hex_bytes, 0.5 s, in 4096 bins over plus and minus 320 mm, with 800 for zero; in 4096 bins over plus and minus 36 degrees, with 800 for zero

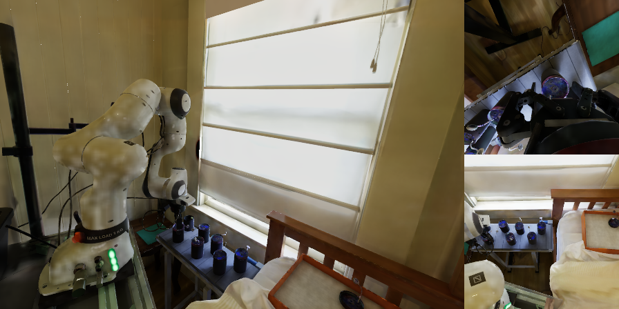R -247 642 905, 0 100 0, -35 0 94, 88. Camera 556, 2 22 97, 100 -7 0

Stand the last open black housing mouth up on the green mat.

7D083F6BC7FF7FD7C4000
